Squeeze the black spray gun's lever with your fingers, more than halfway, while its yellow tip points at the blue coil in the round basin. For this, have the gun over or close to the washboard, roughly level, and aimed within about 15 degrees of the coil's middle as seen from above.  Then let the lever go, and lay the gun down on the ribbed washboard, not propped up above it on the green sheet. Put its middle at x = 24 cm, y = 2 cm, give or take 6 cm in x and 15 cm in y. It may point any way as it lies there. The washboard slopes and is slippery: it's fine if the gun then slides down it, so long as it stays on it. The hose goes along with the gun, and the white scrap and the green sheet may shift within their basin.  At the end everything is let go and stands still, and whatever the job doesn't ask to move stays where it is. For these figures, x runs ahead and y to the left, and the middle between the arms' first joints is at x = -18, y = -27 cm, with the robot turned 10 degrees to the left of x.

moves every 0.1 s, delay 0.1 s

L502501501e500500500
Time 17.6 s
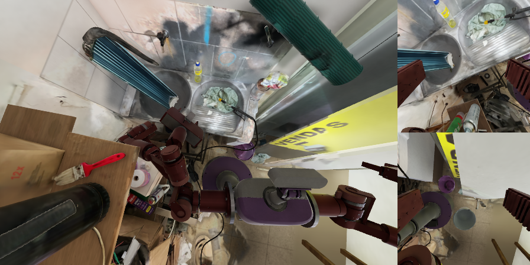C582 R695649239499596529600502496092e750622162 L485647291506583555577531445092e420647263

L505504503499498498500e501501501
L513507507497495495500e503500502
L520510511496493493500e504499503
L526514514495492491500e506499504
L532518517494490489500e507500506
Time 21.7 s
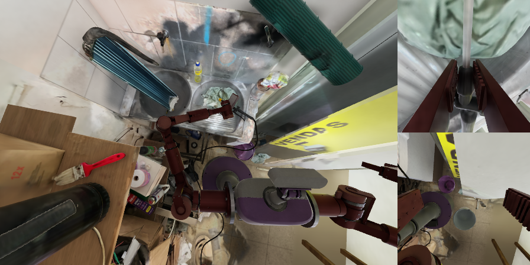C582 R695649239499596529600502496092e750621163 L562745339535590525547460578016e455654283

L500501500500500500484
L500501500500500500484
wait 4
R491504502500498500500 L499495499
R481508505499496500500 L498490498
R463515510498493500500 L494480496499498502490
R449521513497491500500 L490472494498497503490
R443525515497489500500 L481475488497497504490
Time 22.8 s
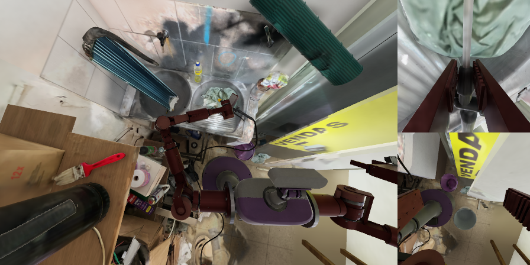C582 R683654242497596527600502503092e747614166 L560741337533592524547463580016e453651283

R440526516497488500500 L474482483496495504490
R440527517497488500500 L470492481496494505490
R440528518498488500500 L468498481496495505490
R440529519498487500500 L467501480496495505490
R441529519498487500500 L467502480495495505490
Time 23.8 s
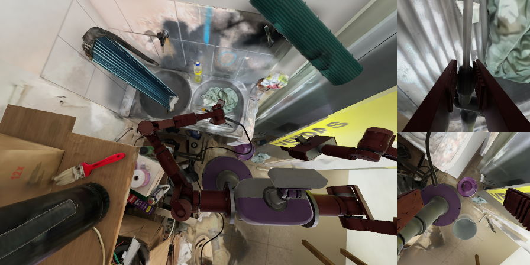C582 R621683264485597518588504547092e709578212 L531737318513598514538482591016e439643275

R444532526501486501500 L492500495
R444532527502486501500 L496500498
R445533527502486501500
R446534528503485501500
R447534529503485501500 Le499507501
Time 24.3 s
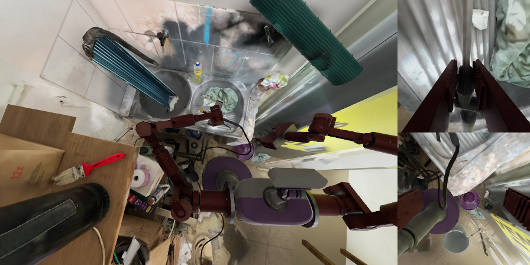C582 R592699280479596518573503569092e684582241 L528737316512599512536484592016e436642274

R448534530503485501500 Le499508501
R448534531503485502500
R450534530504486502500
R452533530504486502500
R460528525503488502500e477541530
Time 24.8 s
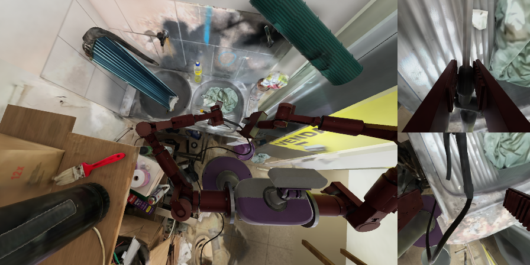C582 R565716297471594518551499586092e664598261 L528737316512599512537484592016e436644274

R468524520502491502500
R478516513501493501500
R486510508501496500500
R493505504 Le500506501
R498501501e502506504 Le500506501
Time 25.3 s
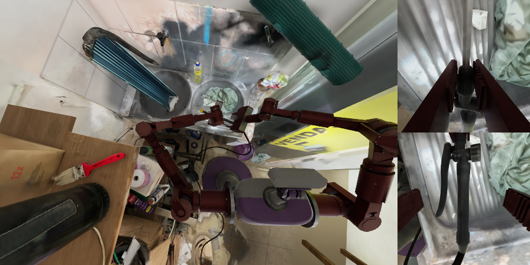C582 R553724306467593517539497592092e656612271 L528737316512599513537484592016e436644274

Re504504503
hold
hold
hold
R497509500
R494518501
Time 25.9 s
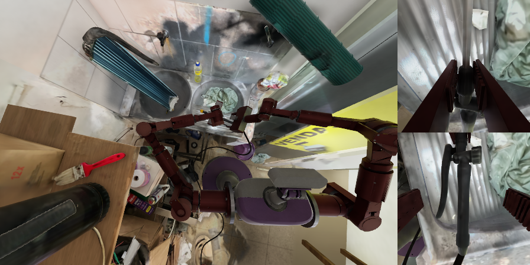C582 R552725306467593517538496592092e655614272 L528737316512599512537484592016e436645274

R490526501
R489530503e490527511
R492523502500500500460e495525511
R495515501500500500460
R497506501500500500460
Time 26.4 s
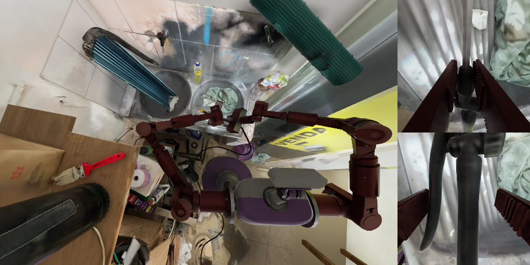C582 R548737307467593518538496592064e651623276 L528737316512599513537484592016e436645274

R499502500500500500475
R500500500500500500489
hold
hold
hold
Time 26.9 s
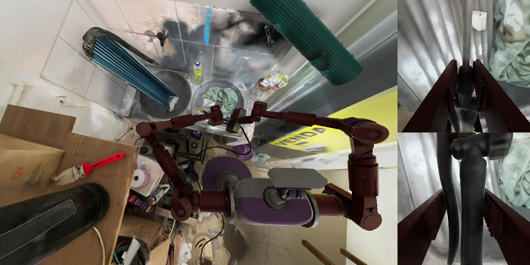C582 R547738307467593518538496592036e651624276 L528737316511599513537484592016e436645274

R500500500500500500506
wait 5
R500500500500500500540
R500500500500500500540
R500500500500500500538
R500500500500500500517
R500500500500500500505
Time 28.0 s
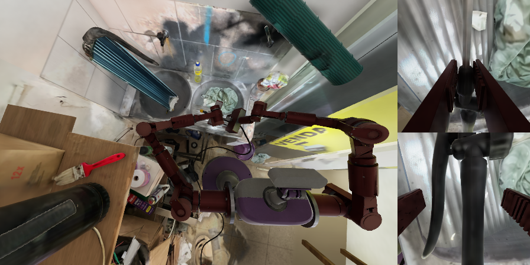C582 R547738307467593517538496592087e651624276 L528737316511599513536484592016e436645274

hold
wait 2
R502494498
R505487495
R508475493 L498503498496499502490
R511467490e520483496 L495505496492497504490
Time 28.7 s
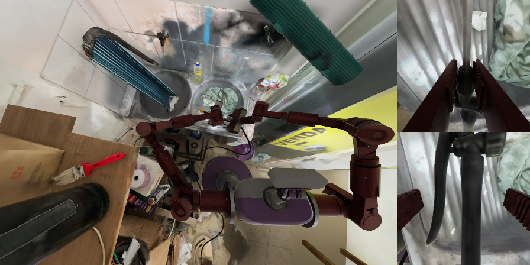C582 R549734306467593518538496593092e653622275 L527737316511599512536485592016e437645275

R510469491e520486496 L492509494486495505490
R509474492 L489512492481493507490
R506482495 L489512491480492508490
R504489498 L490511491481493507490
R502496499 L491512492483494506490
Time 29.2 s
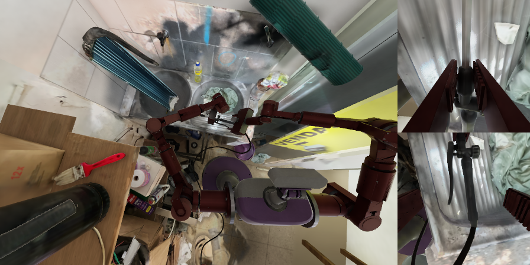C582 R553722302467593518538496592092e660614273 L522742313500599483526516595016e447647280

R501499500 L492513493485495506490
Re503506504 L495515495488496504490
Re504507504 L497517497491497503490
L499513498495498502490
L500509498498499501490
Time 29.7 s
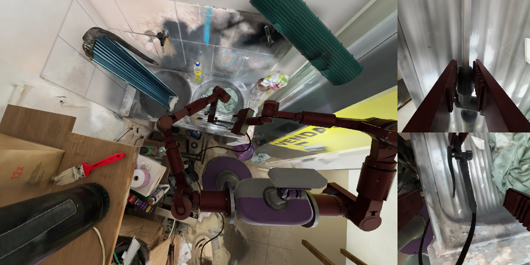C582 R553721301467593518538496592092e661615273 L519749311494592462516538591016e457653284

L500505499
L500502500
hold
hold
L500499500500500500520
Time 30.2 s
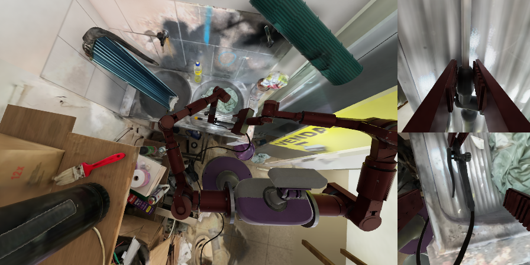C582 R553721302467593518538496592092e661615273 L519750311493592461515540591016e458655284

L500498500500500500520
L501495501500500500511
L501491502
L501482505500500500540
L501474508500500500540
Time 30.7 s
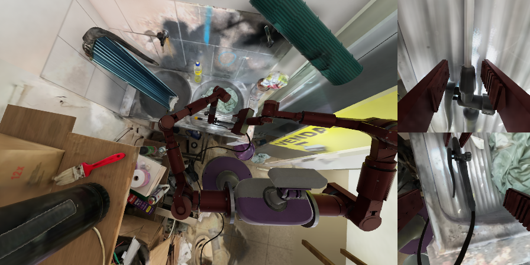C582 R553721302467593518538496592092e661615273 L519748311493592460515540590046e458654284

L501466510500500500535
L502461511500500500516
L502466510500500500505
L502472508
L501481505
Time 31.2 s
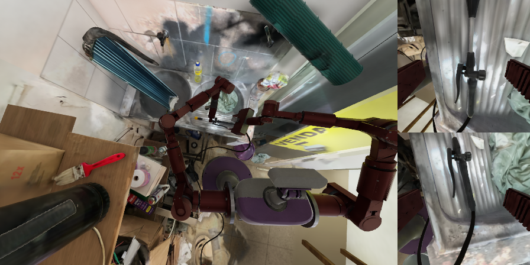C582 R553721302467593518538496592092e661615273 L519732316493591460515541590092e461647284

L501488503
L501494502
L500498501
hold
hold
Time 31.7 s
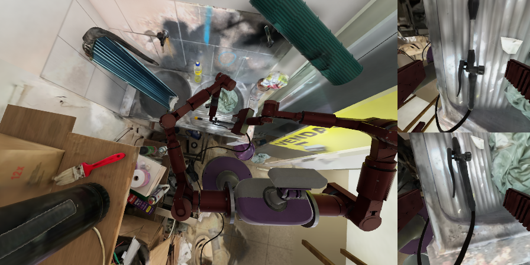C582 R553721302467593518538496592092e661615273 L520727317493591460515541590092e462645284

hold
hold
hold
hold
hold
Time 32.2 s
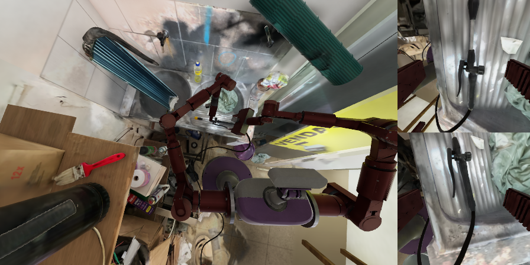C582 R553721302467593518538496592092e661615273 L520727317493591460515541590092e462645284

hold
hold
hold
hold
hold
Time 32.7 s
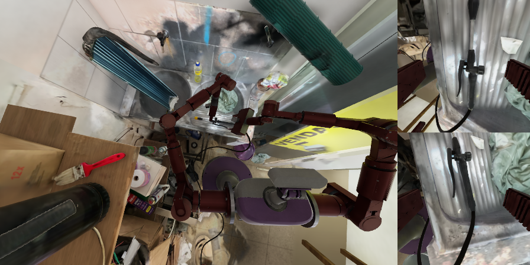C582 R553721302467593518538496592092e661615273 L520727317493591460515541590092e462645284

done
